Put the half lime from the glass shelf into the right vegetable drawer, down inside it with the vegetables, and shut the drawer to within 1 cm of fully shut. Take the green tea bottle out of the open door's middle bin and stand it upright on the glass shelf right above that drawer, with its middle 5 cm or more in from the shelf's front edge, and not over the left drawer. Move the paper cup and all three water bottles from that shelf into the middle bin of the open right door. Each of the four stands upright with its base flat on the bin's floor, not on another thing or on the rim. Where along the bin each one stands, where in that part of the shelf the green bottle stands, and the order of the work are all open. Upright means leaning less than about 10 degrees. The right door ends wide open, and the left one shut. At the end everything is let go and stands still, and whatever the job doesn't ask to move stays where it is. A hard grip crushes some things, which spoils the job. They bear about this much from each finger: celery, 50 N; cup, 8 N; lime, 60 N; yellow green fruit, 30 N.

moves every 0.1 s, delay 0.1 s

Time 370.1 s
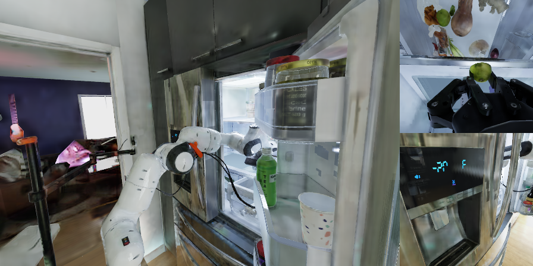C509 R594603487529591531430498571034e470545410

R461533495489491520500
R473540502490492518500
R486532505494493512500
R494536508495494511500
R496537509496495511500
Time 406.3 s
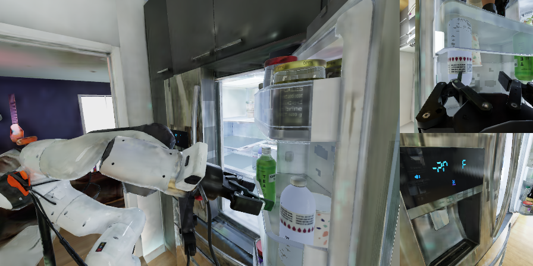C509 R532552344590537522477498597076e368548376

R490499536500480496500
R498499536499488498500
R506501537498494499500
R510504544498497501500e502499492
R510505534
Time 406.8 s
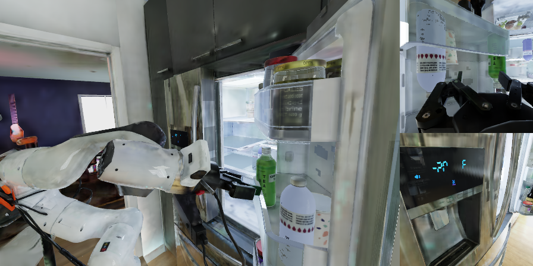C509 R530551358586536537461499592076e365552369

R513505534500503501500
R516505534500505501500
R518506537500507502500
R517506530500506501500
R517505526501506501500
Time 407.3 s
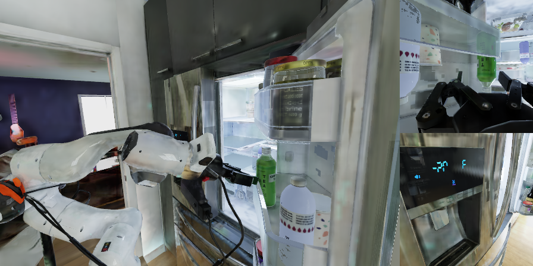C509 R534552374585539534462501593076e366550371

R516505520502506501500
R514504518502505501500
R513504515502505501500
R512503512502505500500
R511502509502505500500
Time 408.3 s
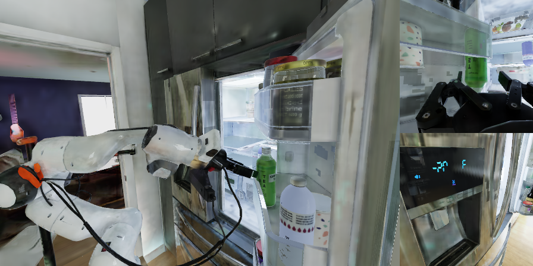C509 R539553385586542530466501594076e370546374

R507501499502504499500
R506501496502504499500
R506500495502504499500
R506501495502503499500
R505501495502503499500
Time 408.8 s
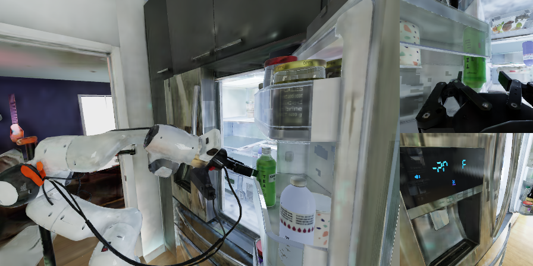C509 R540553386586542529467501595076e371546375

R505502496
R503502497
R501501498
hold
hold
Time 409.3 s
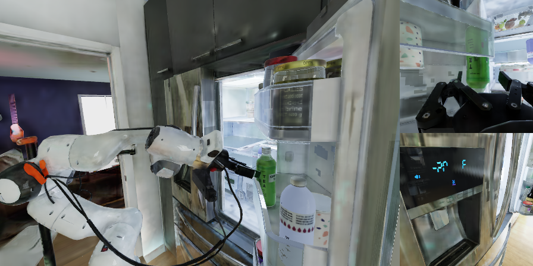C509 R541553385587541528470499595076e372544375

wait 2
R508503504499497500500
R517507508499493500500
R526509511499491500500
R532509513500490500500
R528504511500491500500
R527501510500493499500
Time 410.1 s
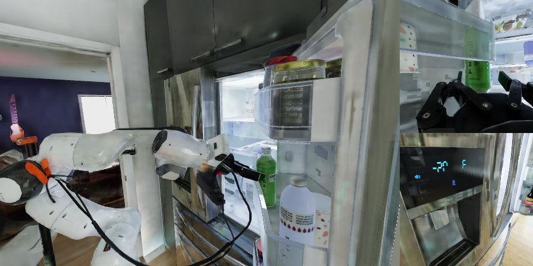C509 R546557387585542532465500594076e376541371

R524498509500495499500
R522497509500495499500
R518496507500496499500
R516496506500496499500
R515496506500497499500
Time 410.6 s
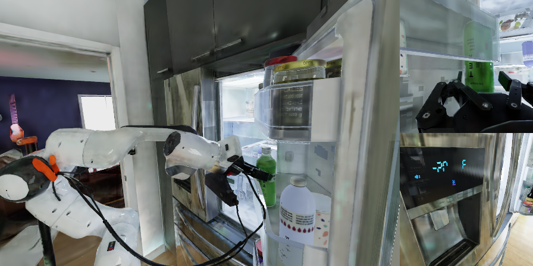C509 R552558390584542535462499592076e384537367

R515496506499497499500
R515496507
R515496507
R513496505
R511497504
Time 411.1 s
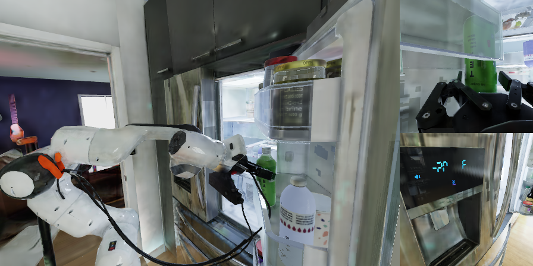C509 R555558391584542535461500592076e387535367

R508497503
R506497503
R505496503
R505496503
R505497502
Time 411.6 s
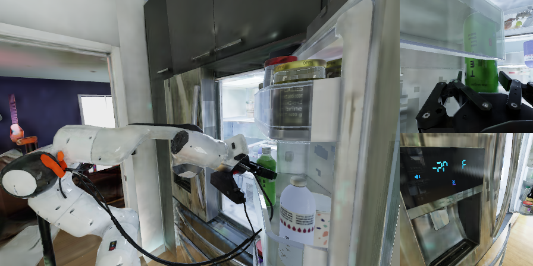C509 R556557391584542536461500592076e389534367

R504498501
R503499501
hold
hold
hold
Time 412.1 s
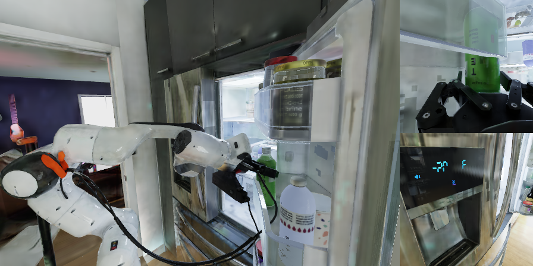C509 R558557392583541537459500591076e390534365

hold
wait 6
R498500500500500500460
R498500500500500500460
R498500500500500500460
R498501500500500500460
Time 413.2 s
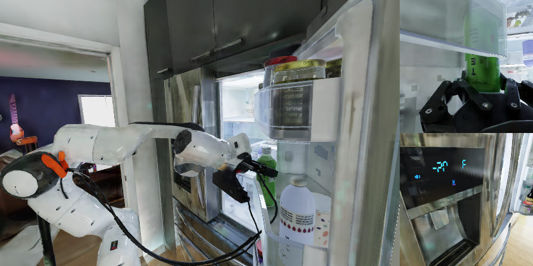C509 R558557392583541537459500591061e390534365

R499501500500500500460
R499501500500500500460
R499501500500500500460
R499501500500500500460
hold
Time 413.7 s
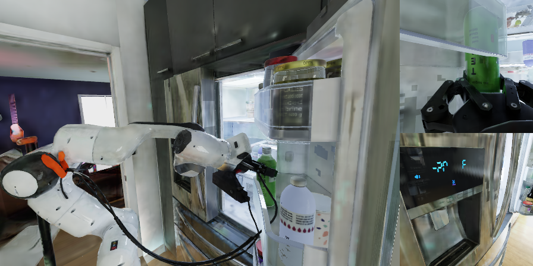C509 R557556392583541537459501591057e390534365

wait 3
R499496500
R499491500
R499491500
R499491500
R499491500
R499491499
R499491499
R500491499
R501491499
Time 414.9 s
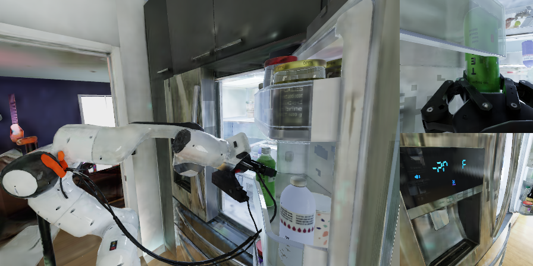C509 R557556392583542537459501591057e390534366

R502492500
R502495501
R502498500
hold
hold
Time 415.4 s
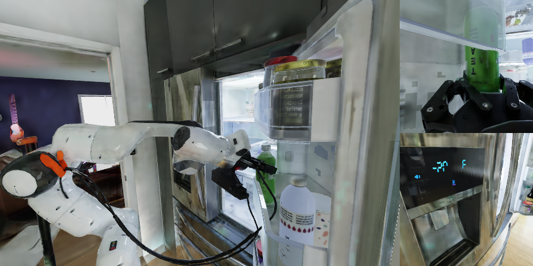C509 R557554392583541537459500591057e389534366

hold
hold
hold
hold
hold
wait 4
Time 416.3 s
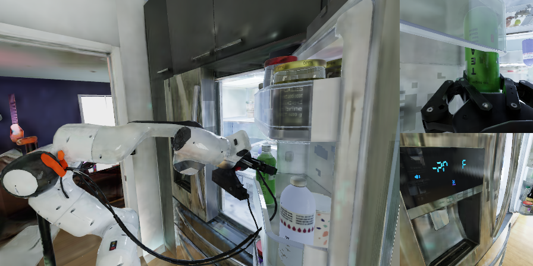C509 R557555392583541537459500591057e390534365

hold
R505488496500499495490
R510478492500498490490
R511469490499495483490
R510465491498493479490
R497469498496491477490
R484472505495490475490
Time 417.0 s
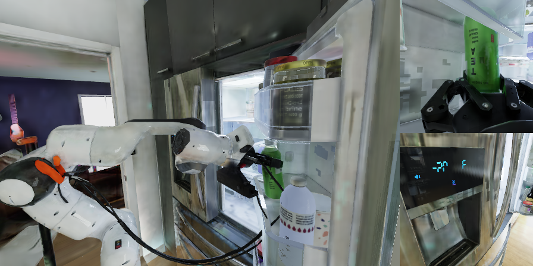C509 R561546388587530539457508590057e393535357

R472475510494490474490
R464478513493489474490
R458479516493488476490
R455477518493488478490
R453474522493489483490
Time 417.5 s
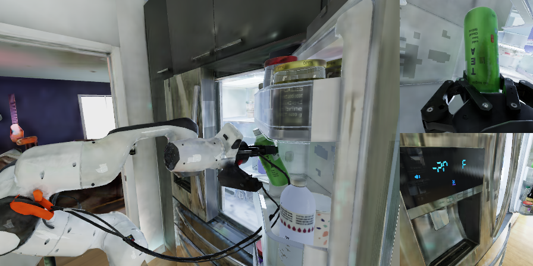C509 R556536390589508546454528584057e394545336

R452472525493491486490
R454476532494492492490
R456482540494493496490
R465492535494495500490
R480504538496497505490
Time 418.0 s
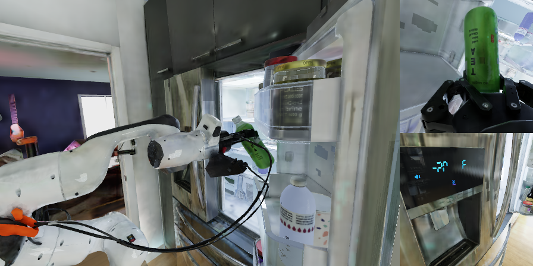C509 R540523400584499555450539577057e388551332

R494513541497498509490e493481530
R505518546498498512490
R514521549498498514490
R519520549498498515490
R522517547498499515490
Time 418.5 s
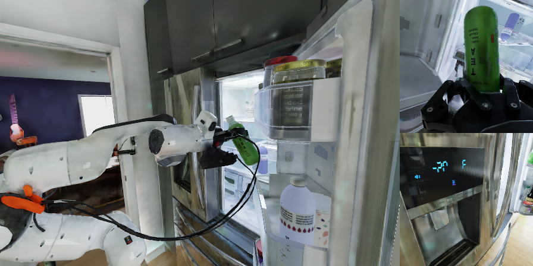C509 R539527414581508558443534575057e386547340

R519511534498500511490
R519510533499500511490
R519510535499499512490
R520512540499499513490
R517509531499500510490
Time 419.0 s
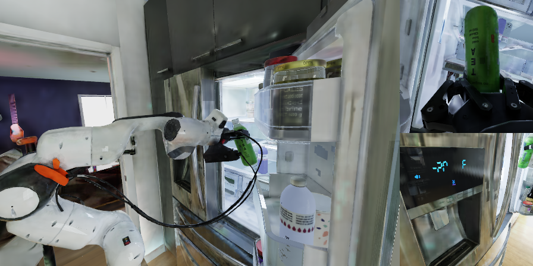C509 R545532429577521560436525573057e392537351

R519510533499500510490
R520512535499499511490
R522513539499499512490
R519509530499500509490
R522510531499500509490
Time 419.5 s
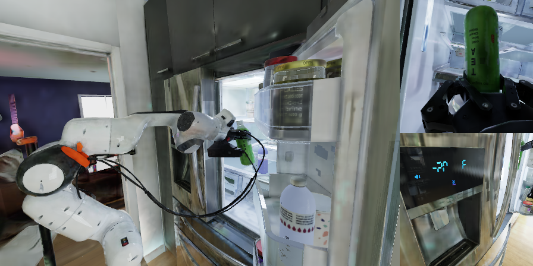C509 R550537443572532562432516571057e400531361

R524512533500500509490
R526514537500499510490
R522511529500500507490
R525512529500500507490
R527513529500500507490
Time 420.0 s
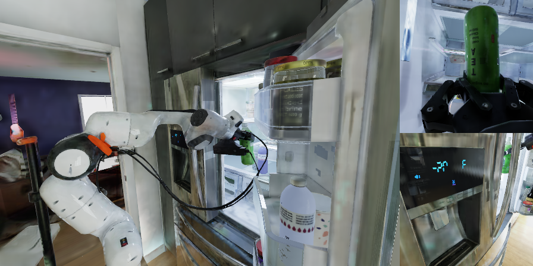C509 R557541454568538563430509571057e409527369

R530514533500500507490
R525511526500500505490
R528512527500500504490
R530514528501500504490
R534515531502500504490
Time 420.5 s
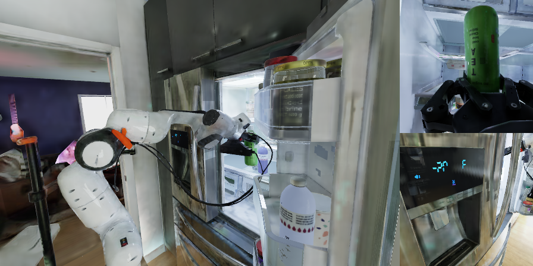C509 R565546463565543563429504570057e420525376

R527512526502500503490
R529512528503500502490
R532512528503500502490
R536513530504500501490
R530510523503500500490
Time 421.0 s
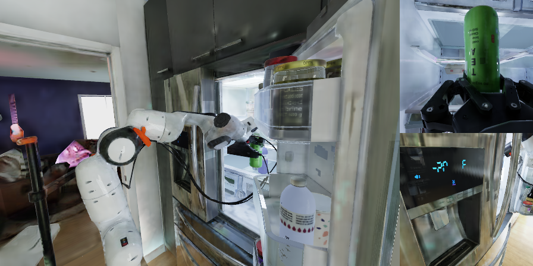C509 R575552472563545563429501570057e431525383

R534512523503500498490
R537513522502500497490
R541514524502500496490
R533511519502500496490
R535512520502501496490
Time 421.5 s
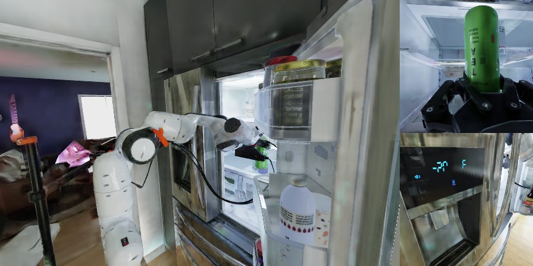C509 R588558480563544564429498570057e444528392

R537512521502501496490
R540514524502501496490
R533510519502500496490
R535512520502501496490
R538513521502501495490
